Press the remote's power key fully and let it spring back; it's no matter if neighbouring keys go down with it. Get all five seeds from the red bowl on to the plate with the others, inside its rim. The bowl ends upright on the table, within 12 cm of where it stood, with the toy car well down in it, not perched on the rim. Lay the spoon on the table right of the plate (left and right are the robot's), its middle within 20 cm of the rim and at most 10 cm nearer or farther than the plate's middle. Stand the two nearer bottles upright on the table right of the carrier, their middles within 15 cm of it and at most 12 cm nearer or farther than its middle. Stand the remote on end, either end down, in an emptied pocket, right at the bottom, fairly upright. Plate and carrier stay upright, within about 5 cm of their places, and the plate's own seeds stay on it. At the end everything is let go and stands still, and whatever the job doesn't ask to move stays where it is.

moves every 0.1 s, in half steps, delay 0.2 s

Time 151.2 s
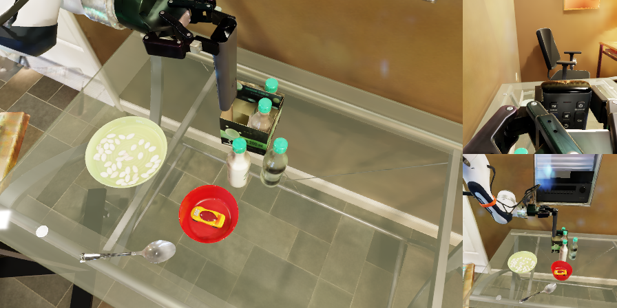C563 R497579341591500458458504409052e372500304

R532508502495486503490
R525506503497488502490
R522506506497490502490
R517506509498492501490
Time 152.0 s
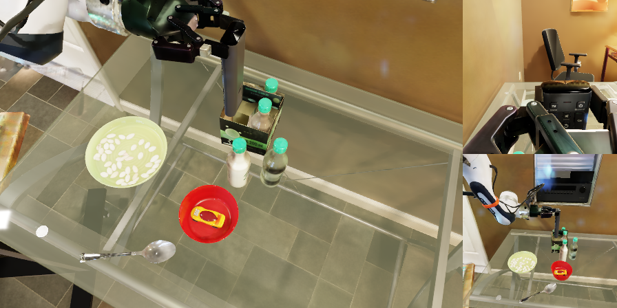C563 R500579340593500462462500407052e372500303

R509506504
R507502503
R504500502
hold
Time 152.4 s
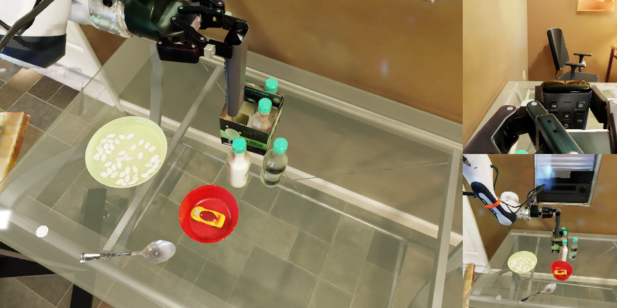C563 R501580340594500465465499406052e373501303

hold
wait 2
R502512503
R505520509
R505528509
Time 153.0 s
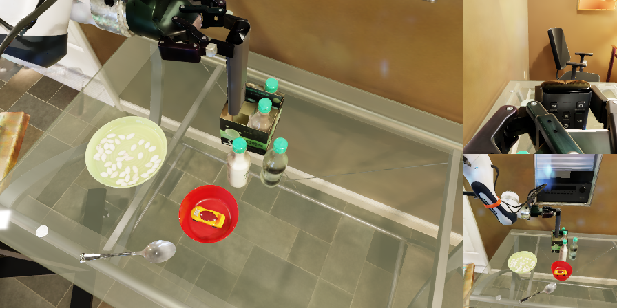C563 R501580341594501465465500406052e373501303

R502530508
R501526506
R499514503
R498510501
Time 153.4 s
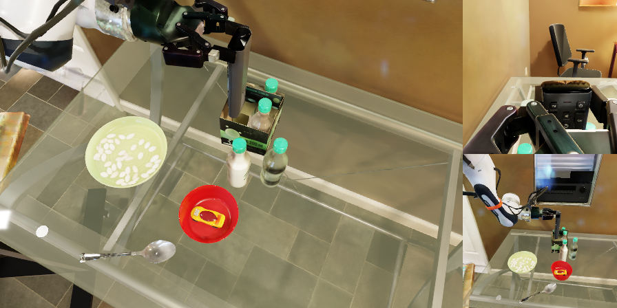C563 R502585342594502466466500406052e375502303

R497506499
R496508500
R496510500497502495490
R496506500497502495490
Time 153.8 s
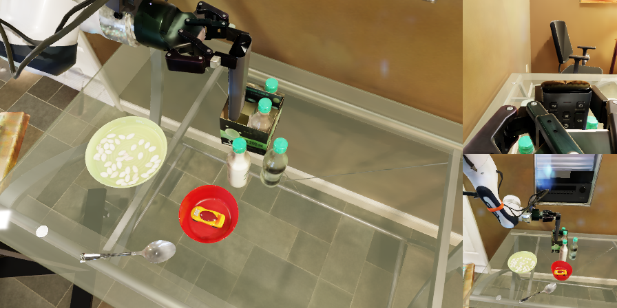C563 R503588342594504466466500406052e377503303

R496500500497502495490
R495494499499504494490
R495490499499504494490
R495488499499504494490
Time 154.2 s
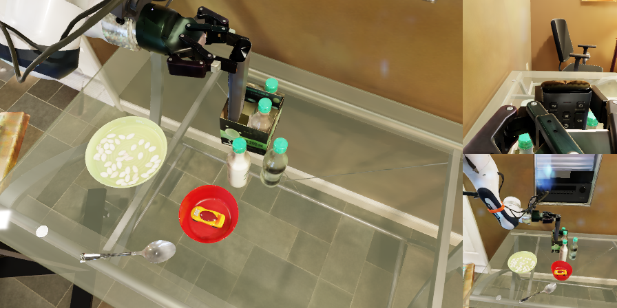C563 R503590342594504466466500406052e378504304

R493490500499504494490
R494492501499502494490
R494496501
R496500500
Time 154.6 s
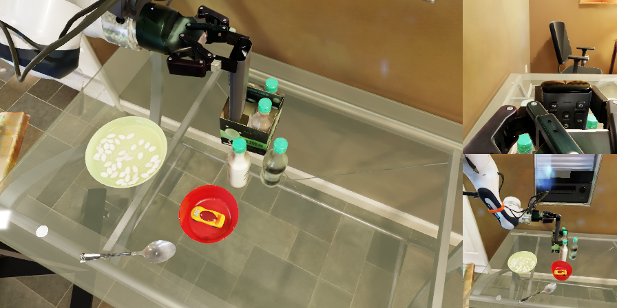C563 R503589342594502466466500406052e378504304

hold
hold
hold
hold
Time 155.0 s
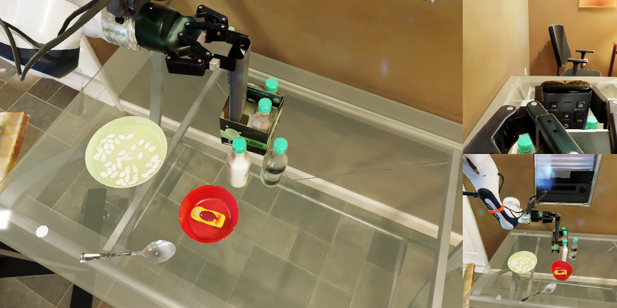C563 R502589342594501465465500406052e379505304

R499520498
R502540499
R502566499
R503582501
R505568501
